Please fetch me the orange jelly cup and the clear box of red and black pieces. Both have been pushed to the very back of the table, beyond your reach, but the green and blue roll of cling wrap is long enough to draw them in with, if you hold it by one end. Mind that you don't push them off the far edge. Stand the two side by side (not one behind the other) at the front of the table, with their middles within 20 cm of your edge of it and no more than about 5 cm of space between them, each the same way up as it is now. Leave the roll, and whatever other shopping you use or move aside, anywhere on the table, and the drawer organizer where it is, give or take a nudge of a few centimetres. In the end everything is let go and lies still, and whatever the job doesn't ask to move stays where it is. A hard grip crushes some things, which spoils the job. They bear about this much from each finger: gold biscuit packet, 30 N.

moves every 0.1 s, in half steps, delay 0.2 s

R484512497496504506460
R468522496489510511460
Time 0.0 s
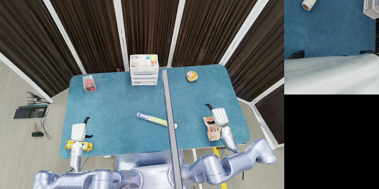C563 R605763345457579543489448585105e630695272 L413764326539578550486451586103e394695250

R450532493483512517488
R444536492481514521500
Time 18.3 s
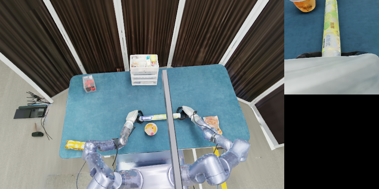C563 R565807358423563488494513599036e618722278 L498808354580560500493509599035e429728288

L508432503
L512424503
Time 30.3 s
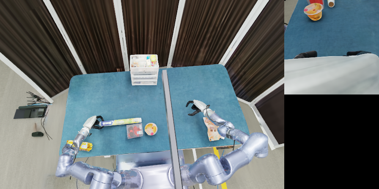C563 R580785360423563487494513599059e627697280 L425804344581558503490508599036e406716270

L504514504494500502490
L504514502
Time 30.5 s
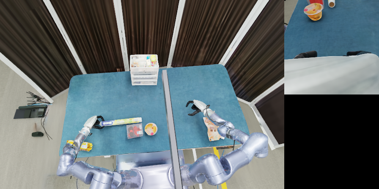C563 R580785360423563487494513599059e627697280 L426806345581558503490510599036e407717271

L502508500
L502504498
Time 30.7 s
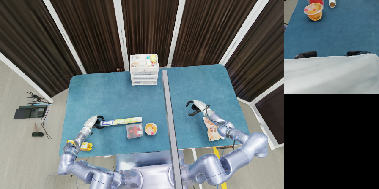C563 R580785360423563487494513599059e627697280 L426807345581559502490511599036e407718272

hold
hold
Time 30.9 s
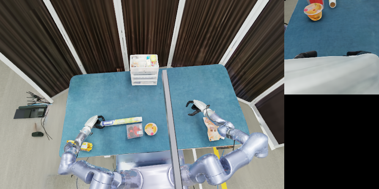C563 R580785360423563487494513599059e627697280 L426808345581559502490512599036e407718272

L500502498498502500534
L500502498500502500534
L502500498500500500523
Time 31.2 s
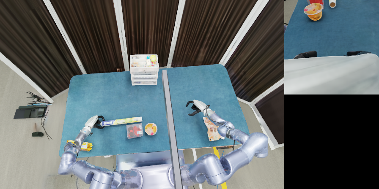C563 R580785360423563487494513599059e627697280 L426808345581559501490512599036e408718272

L502500498500500498507
L494498502
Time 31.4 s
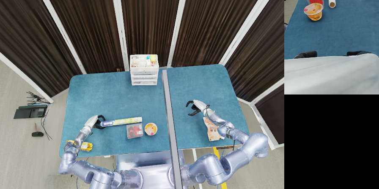C563 R580785360423563487494513599059e627697280 L427808345581559500491512599056e408718272

hold
L504502498
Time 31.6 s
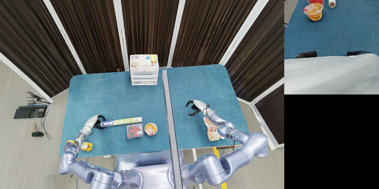C563 R580785360423563487494513599059e627697280 L425808345581559501490511599057e408718272

L490474499
L476448498
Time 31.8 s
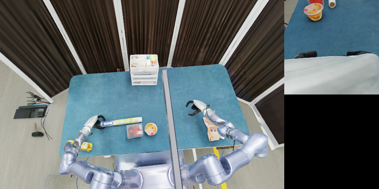C563 R580785360423563487494513599059e627697280 L426808345581558501490512599057e407717272

L448426500
L440418498
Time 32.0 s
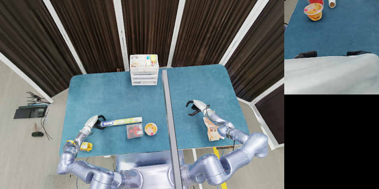C563 R580785360423563487494513599059e627697280 L426804345582558500492512599057e406715272

L434422495
L436430494
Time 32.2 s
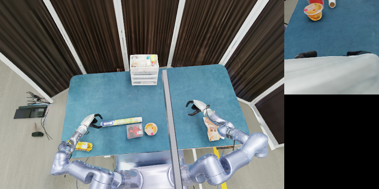C563 R580785360423563487494513599059e627697280 L419794345582558501491512599057e401706271

L464462495
L488488499
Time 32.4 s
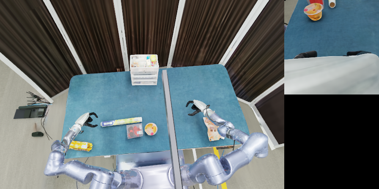C563 R580785360423563487494513599059e627697280 L413787344582557501490512599057e399700271

hold
hold
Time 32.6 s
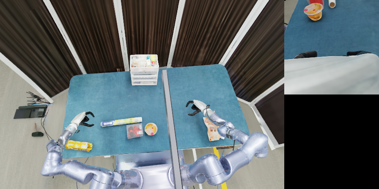C563 R580785360423563487494513599059e627697280 L411785344581558501490512599057e399699271

hold
hold
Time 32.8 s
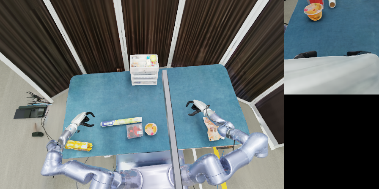C563 R580785360423563487494513599059e627697280 L411785344581558501491512599057e399699271

hold
hold
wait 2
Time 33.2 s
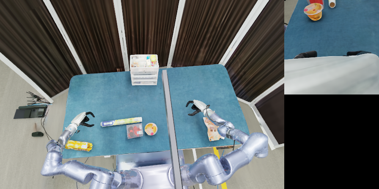C563 R580785360423563487494513599059e627697280 L411785344581558501491512599057e399699271

hold
hold
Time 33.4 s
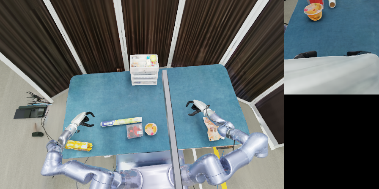C563 R580785360423563487494513599059e627697280 L411785344581558501491512599057e399699271

hold
hold
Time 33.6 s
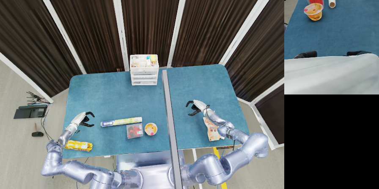C563 R580785360423563487494513599059e627697280 L411785344581558501491512599057e399699271

hold
hold
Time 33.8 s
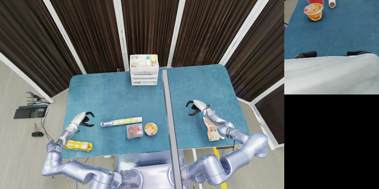C563 R580785360423563487494513599059e627697280 L411785344581558501491512599057e399699271

done
